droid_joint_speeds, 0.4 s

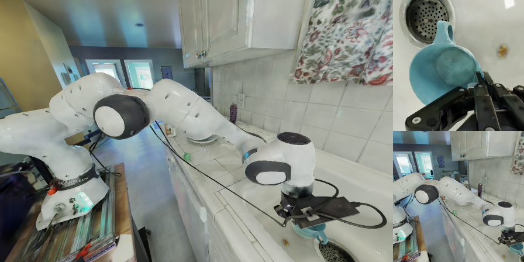R joints -40 68 1 -60 2 143 -104, 637 -521 97, 21 -12 -97, -86 45 -24, 4. Camera 214 -600 585, 46 80 -38, 85 -52 -7

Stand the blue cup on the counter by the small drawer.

[0.04, -0.49, -0.01, -0.38, 0.00, -0.12, 0.06, 1.00]
